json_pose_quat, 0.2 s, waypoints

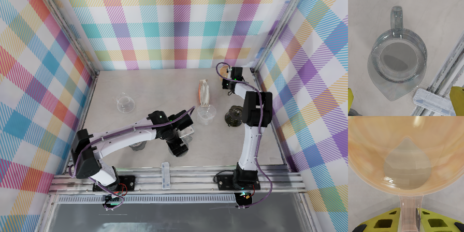R 607 -347 38, 72 -7 -69, -8 -100 1, 14. L 164 -4 142, 12 -21 -97, -88 -48 0, 93. Camera -108 1 854, 50 1 -87, -1 -100 -1
{"right": {"position": [0.607, -0.347, 0.038], "rotation": [0.021, 0.918, -0.034, 0.394], "gripper": 0.014}, "left": {"position": [0.164, -0.004, 0.142], "rotation": [0.061, 0.854, -0.506, 0.106], "gripper": 0.093}}

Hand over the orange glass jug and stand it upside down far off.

{"right": {"position": [0.603, -0.345, 0.030], "rotation": [0.012, 0.923, -0.029, 0.383], "gripper": 0.000}, "left": {"position": [0.157, 0.009, 0.134], "rotation": [0.042, 0.859, -0.503, 0.078]}}
